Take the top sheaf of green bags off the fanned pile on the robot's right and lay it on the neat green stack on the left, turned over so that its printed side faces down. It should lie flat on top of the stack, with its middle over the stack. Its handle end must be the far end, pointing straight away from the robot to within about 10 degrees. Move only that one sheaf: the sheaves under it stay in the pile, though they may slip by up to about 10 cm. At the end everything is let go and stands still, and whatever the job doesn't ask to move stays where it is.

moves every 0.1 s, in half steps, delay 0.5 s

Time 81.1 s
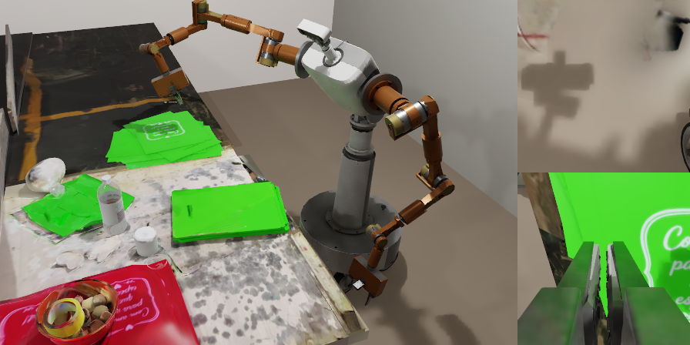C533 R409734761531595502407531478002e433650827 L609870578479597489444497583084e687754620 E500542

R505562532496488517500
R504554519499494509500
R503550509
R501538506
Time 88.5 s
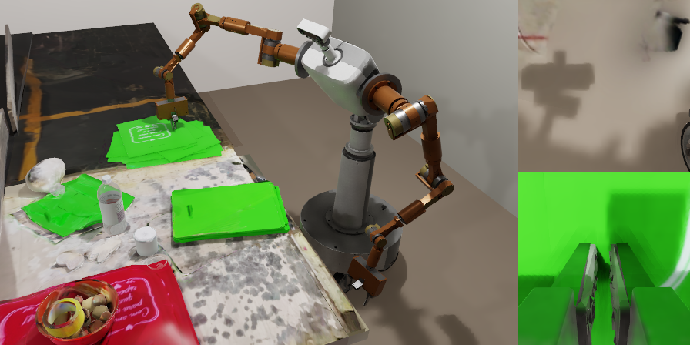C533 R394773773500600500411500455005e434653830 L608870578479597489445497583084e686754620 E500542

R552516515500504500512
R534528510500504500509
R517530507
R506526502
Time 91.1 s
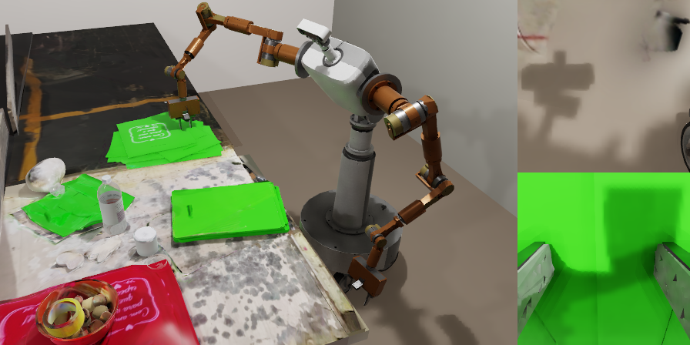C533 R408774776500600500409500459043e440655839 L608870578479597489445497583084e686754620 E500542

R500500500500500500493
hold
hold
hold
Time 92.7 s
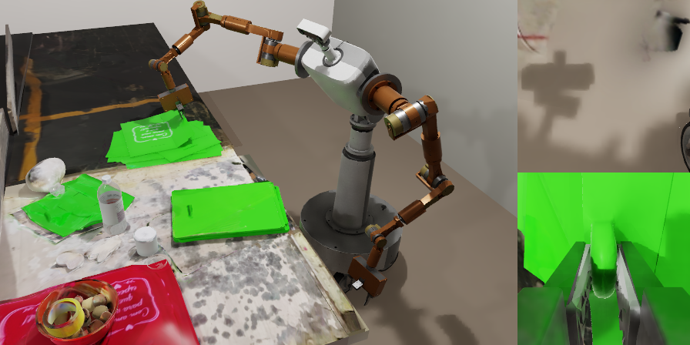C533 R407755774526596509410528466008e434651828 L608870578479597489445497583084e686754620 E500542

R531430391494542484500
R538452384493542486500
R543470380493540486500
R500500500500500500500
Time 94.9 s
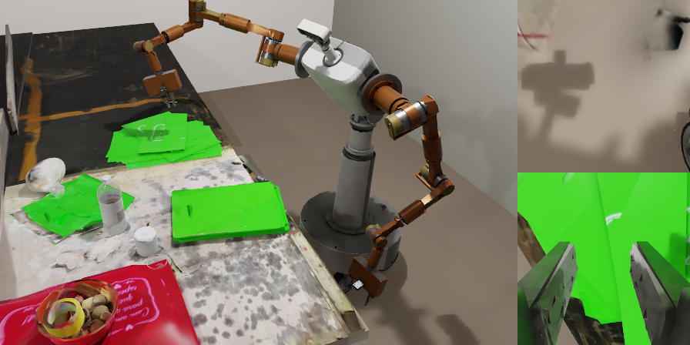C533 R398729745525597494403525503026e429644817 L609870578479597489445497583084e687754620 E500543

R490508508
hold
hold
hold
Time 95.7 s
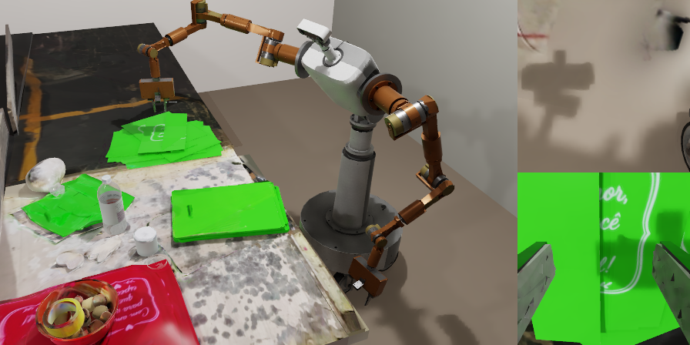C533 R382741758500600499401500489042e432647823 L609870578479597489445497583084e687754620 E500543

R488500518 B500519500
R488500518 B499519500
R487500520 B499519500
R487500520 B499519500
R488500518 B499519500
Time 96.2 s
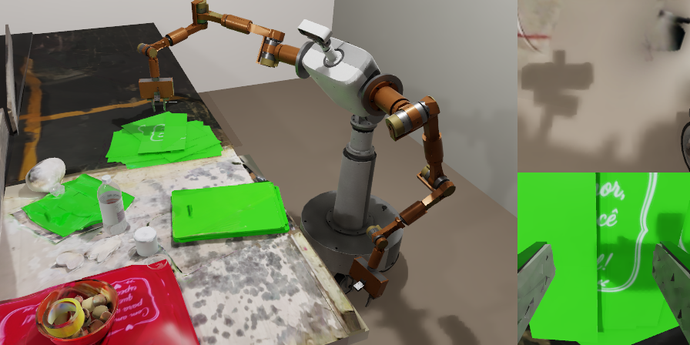C533 R381741759500600499401500488042e433648823 L610870576479597489445497583084e688754618 E500543

R488500518 B499519500
R488500521 B499519500
R488500521 B499519500
R488500518 B499519500
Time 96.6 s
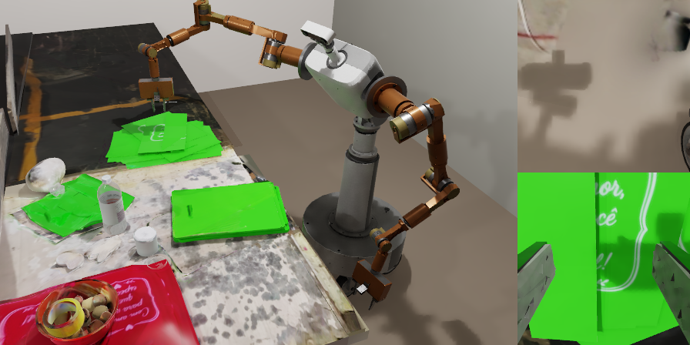C533 R381741759500600499401500488042e436649820 L612870572479597489445497583084e690754614 E500543

R488500518 B499519500
R487500520 B499519500
R487502520 B499519500
R488502518 B499519500
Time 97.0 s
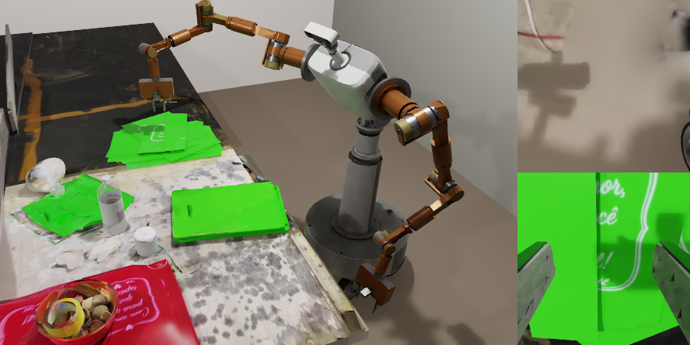C533 R381741760500600499401500488042e440649817 L615870568479597489445497583084e693754610 E500543

R488500518 B499519500
R488500518 B499519500
R490500519 B499519500
R488500521 B499519500
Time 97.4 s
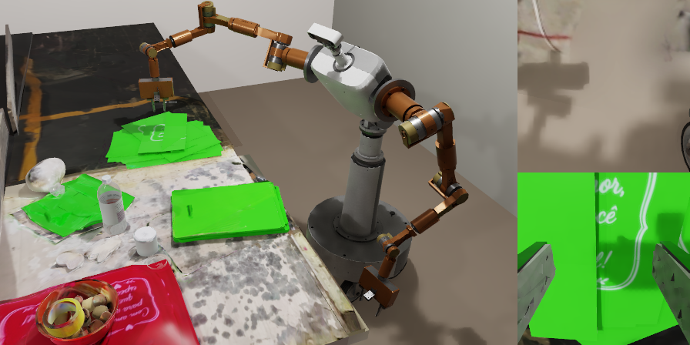C533 R381741760500600499401500488042e443650814 L618870563479597489445497583084e696754606 E500543

R487500520 B499519500
R488500518 B499519500
R488500518 B499519500
R488500518 B499519500
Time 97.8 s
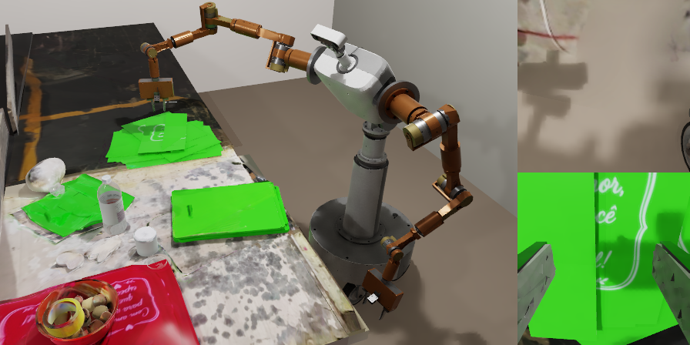C533 R381741760500600500401500488042e446650810 L620870559479597489445497583084e698754602 E500543

R488500518 B499519500
R487500520 B499519500
R487500520 B499519500
R490500519 B499518500
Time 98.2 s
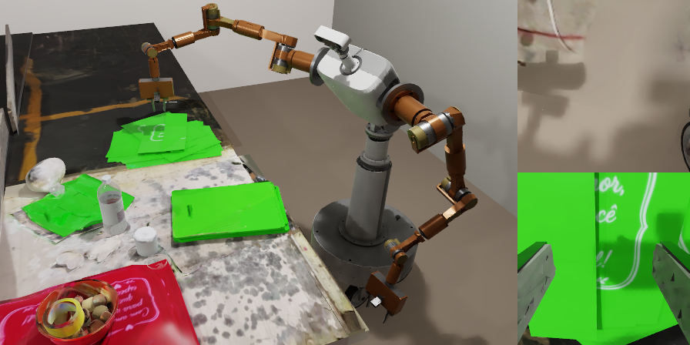C533 R381741760500600500401500488042e449651807 L623870555479597489445497583084e701754598 E500543

R490500519 B499518500
R488500518 B499518500
R488500518 B499519500
R488500518 B499519500
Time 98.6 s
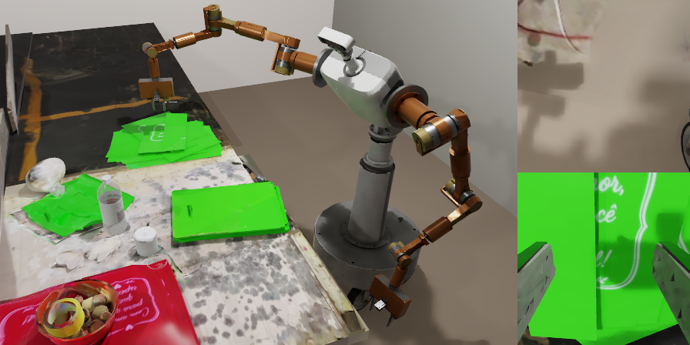C533 R380741760500600500401500488042e451651803 L626870551479597489445497583084e704754594 E500543

R488500518 B499519500
R487500520 B499519500
R487500520 B499519500
R488502518 B499519500
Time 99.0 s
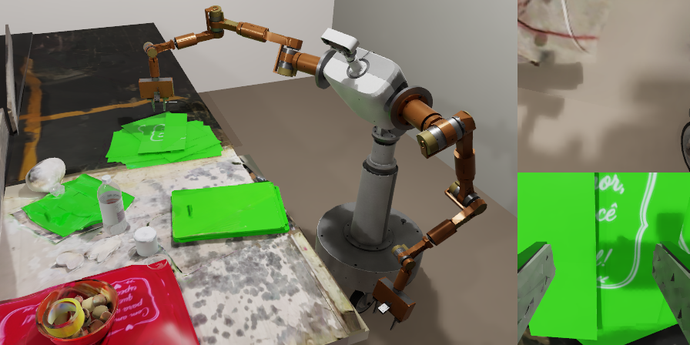C533 R380741761500600500401500488042e454651799 L628870547479597489445497583084e706754590 E500543

R488502518 B499519500
R495500511 B499514500
B499509500
hold
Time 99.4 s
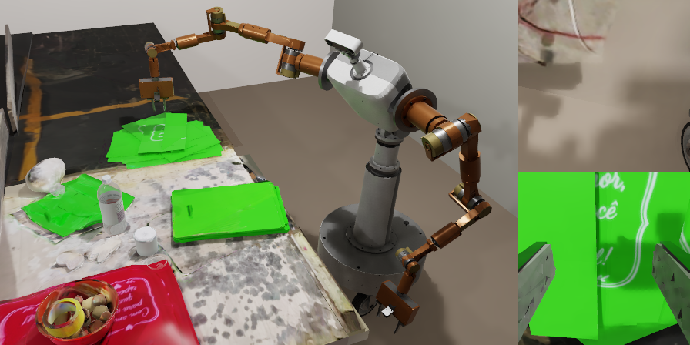C533 R380741761500600499401500489042e456652794 L631870543479597489445497583084e709754586 E500543

hold
hold
hold
R501512498
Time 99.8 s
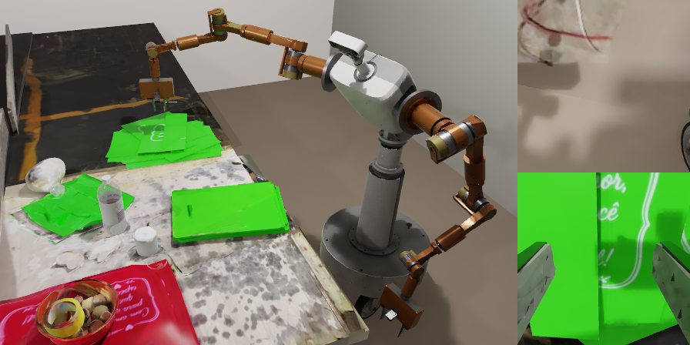C533 R381741760500600500401500489042e458652790 L634870539479597489445497583084e712754582 E500543

R503524495
R510554492
R515578488
R515576491
R512568493
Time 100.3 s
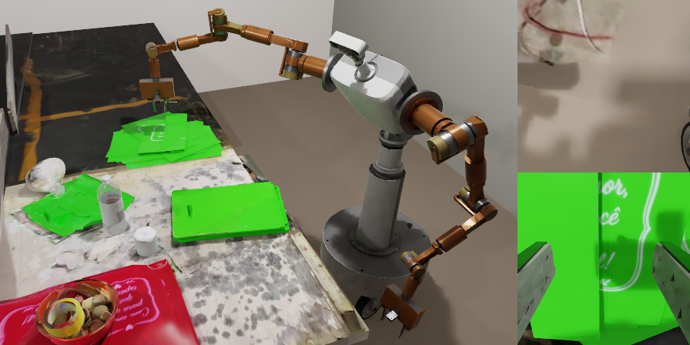C533 R381742760500600499401500488042e458652789 L634870539479597489445497583084e712754581 E500542

R507560497
R503554499
R503542499
R502532501
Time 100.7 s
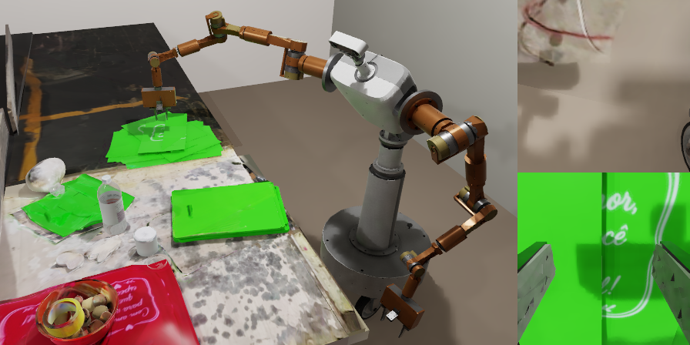C533 R383753757500600499401499488042e457654787 L634870539479597489445497583084e712754581 E500542

R502518501
R502506501
hold
hold
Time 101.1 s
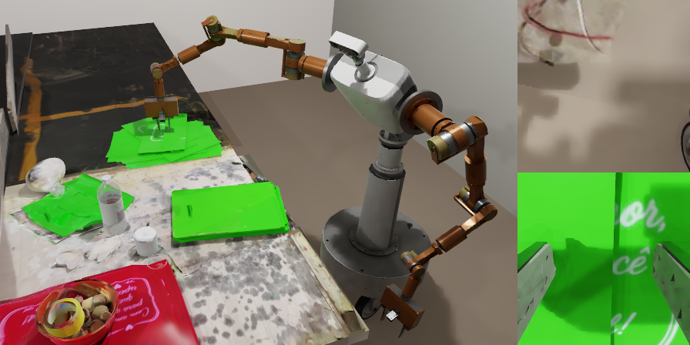C533 R385766756500600499401500489042e455656784 L634870539479597489445497583084e712754581 E500542

R500502500
R500504500
R500504500
R500504500
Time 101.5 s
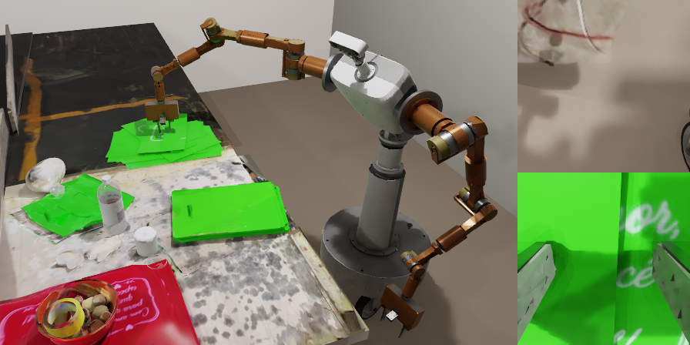C533 R385769757500600500401500489042e454657783 L634870539479597489445497583084e712754581 E500542

R500506500
R500506500
R500504500
R500504500
R500506500
R499506502
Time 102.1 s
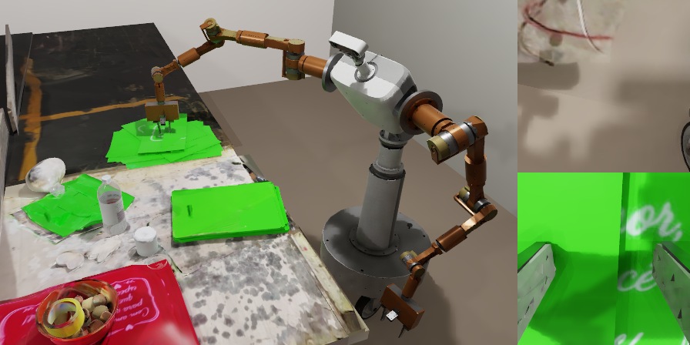C533 R385770757500600500401500489042e454658783 L634870539479597489445497583084e712754581 E500542

R500500500
R500500500
hold
hold
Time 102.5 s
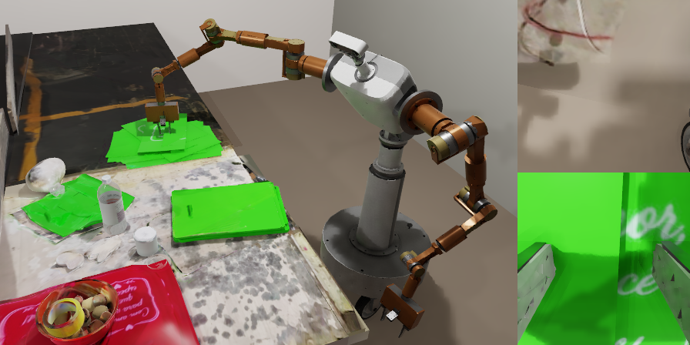C533 R385771756500600499401500489042e454658782 L634870539479597489445497583084e712754581 E500542

R500500500500500500460
R500500500500500500460
R500500500500500500480
R503504502501500498492
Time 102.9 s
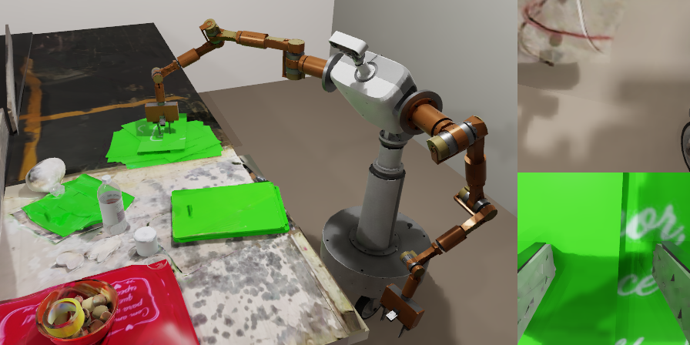C533 R384771756500600499401500489042e454658782 L634870539479597489445497583084e712754581 E500542

R500500500500500500492
R502500501500500500492
hold
hold
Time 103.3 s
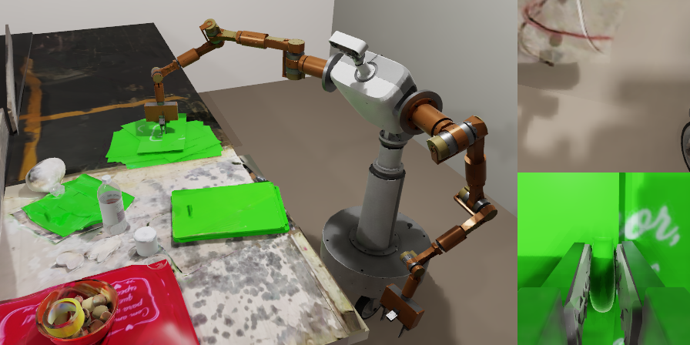C533 R384770756499600499401499489009e454658782 L634870539479597489445497583084e712754581 E500542

hold
hold
R500490500
R503480499501500503492
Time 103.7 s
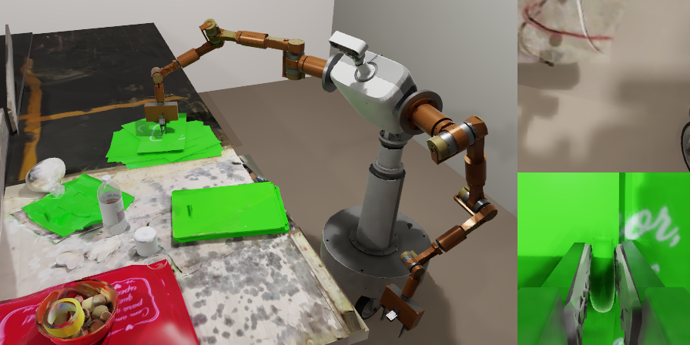C533 R384771756499600499401499489009e454658782 L634870539479597489445497583084e712754581 E500542

R503470499499502504492
R504462501498502506492
R506468499500500507492
R504474501
R502486501
hold
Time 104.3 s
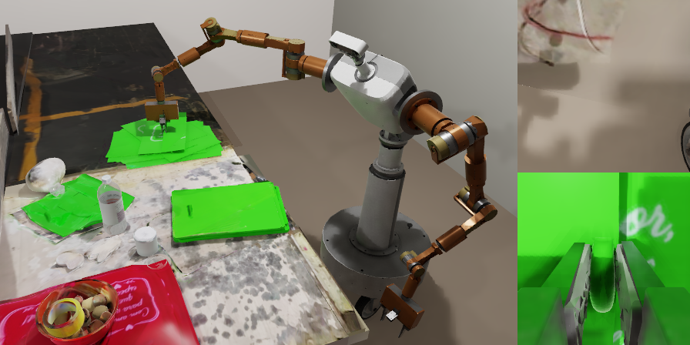C533 R385768756499600499401499488009e455657784 L634870539479597489445497583084e712754581 E500542

hold
hold
R503498499499500509492
R504498501496500517492
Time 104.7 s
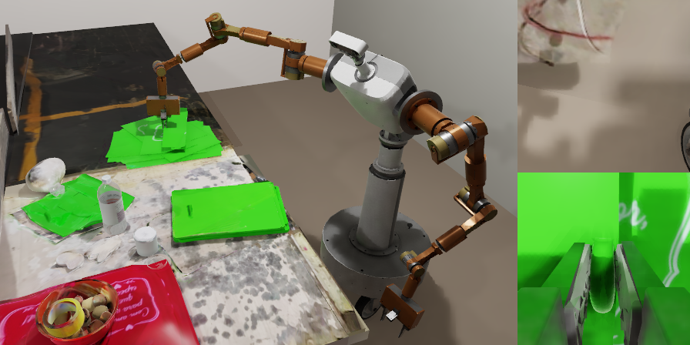C533 R386762756495600499401495489009e459655790 L634870539479597489445497583084e712754581 E500542

R506494502496500524492
R509492501496500531492
R507492500495500533492
R508492503495500533492
R512490503495500533492
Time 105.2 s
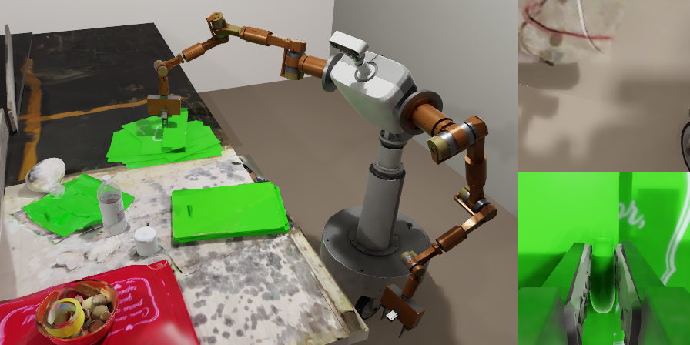C533 R386762756491600499401491489009e461656793 L634870539479597489444497583084e712754581 E500543

R514486504495500533492
R515480503496498531492
R518478502498498532492
R519478503498500532492
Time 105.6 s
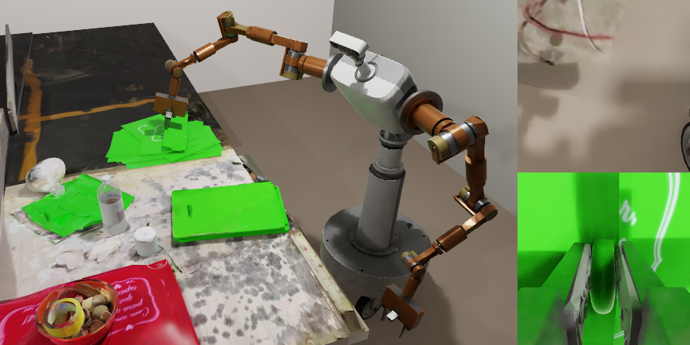C533 R388760756469595496406468490009e472660807 L634870539479597489444497583084e712754582 E500543

R521476504496500531492
R521478504495500533492
R523480505497500534492
R524480504498500532492
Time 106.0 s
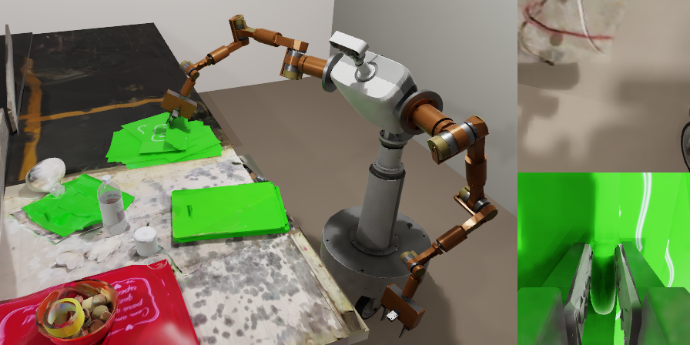C533 R391757756446584494416446491009e485668819 L634870539479597489444497583084e712754582 E500543

R525482502496500531492
R527484503495500533492e590600512
R530486505495500533492e600608501
R531488504495500533492
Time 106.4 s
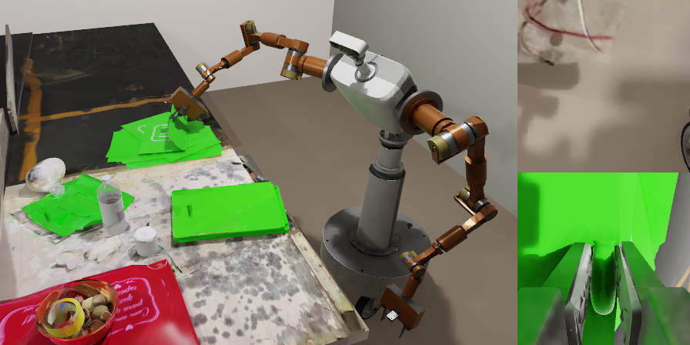C533 R395751757427568492433426493009e499679826 L634870539479597489444497583084e712754582 E500543

R533490505495500533492
R537494505496502531493
R539498507496502531493
R542500506495500533493
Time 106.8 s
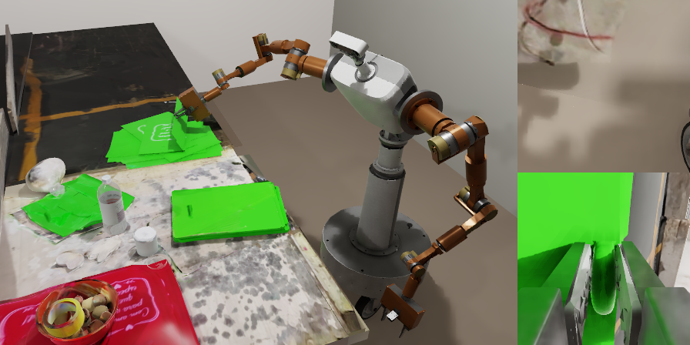C533 R400747758412547490453412495009e516697829 L634870539479597489444497583084e712754582 E500543

R544502505496500531493
R546504506496502531493
R549506509495502533493
R542508506496502524493
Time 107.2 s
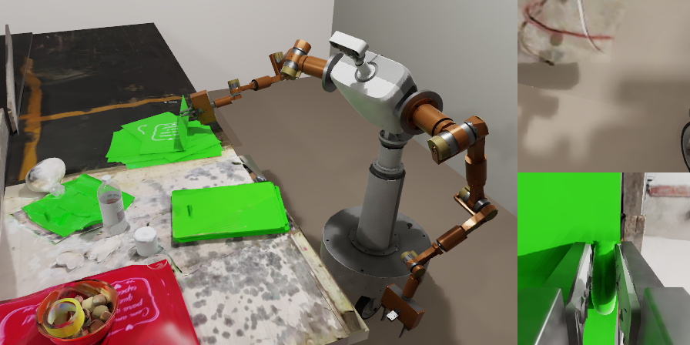C533 R407745759403523490477403497009e540720823 L634870539479597489444497583084e712754582 E500543

R534508503496502517493
R515502503497500508493
R504504501
Re502502494
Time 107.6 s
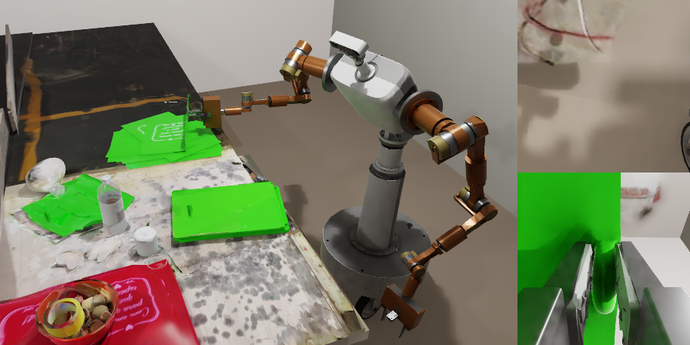C533 R417745759401498488502400499008e566742802 L634870539479597489444497583084e712754582 E500543

hold
hold
hold
hold
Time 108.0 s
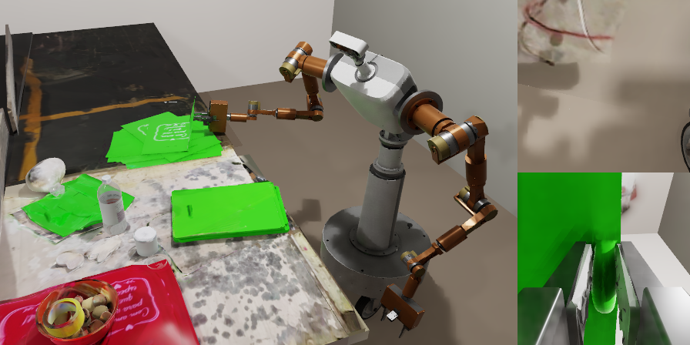C533 R423746760401488489512401502008e579753780 L634870539479597489444497583084e712754581 E500543

hold
hold
R504506501501502506493e509520451
R509510501503502509493e514532413
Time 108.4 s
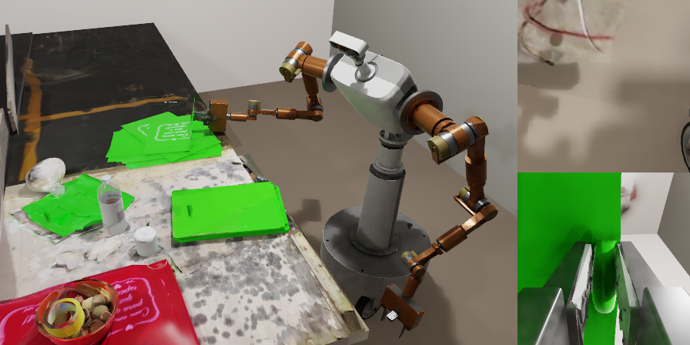C533 R423746760401488489512401501008e578753780 L634870539479597489444497583084e712754581 E500543

R512514501499500509493
R512514501499500509493
R506510502499502504540
R503504499500500500540
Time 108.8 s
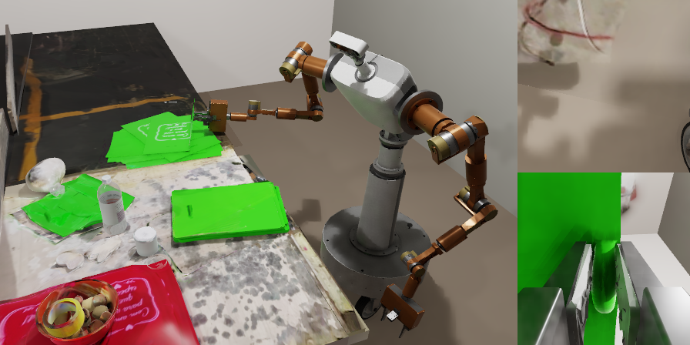C533 R423746760401487489513401501008e579754778 L634870539479597489444497583084e712754581 E500543

R501500498500500500535
R500500500500500500513
hold
hold
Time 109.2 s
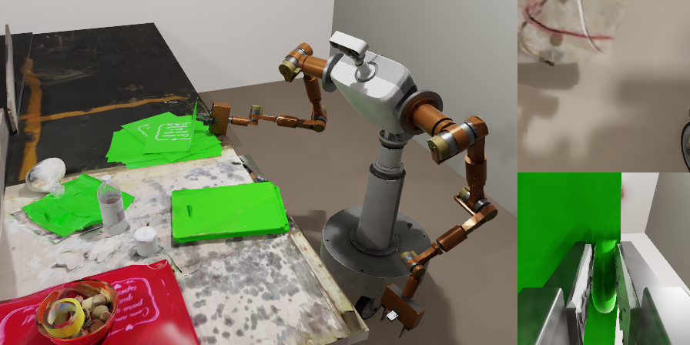C533 R425748760403481489519402501017e581760762 L634870539479597489444497583084e712754581 E500543

hold
hold
hold
hold
